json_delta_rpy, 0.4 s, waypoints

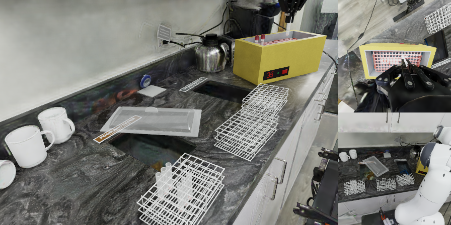R 516 -359 249, -1 0 -100, 35 94 0, 12. Camera 105 671 414, 66 -57 -49, -68 -73 -7

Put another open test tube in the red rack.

{"arm": {"position": {"x": 15.5, "y": -8.6, "z": -36.1}, "rotation": {"roll": 0.0, "pitch": -0.2, "yaw": -1.5}, "grip": 0.00}}
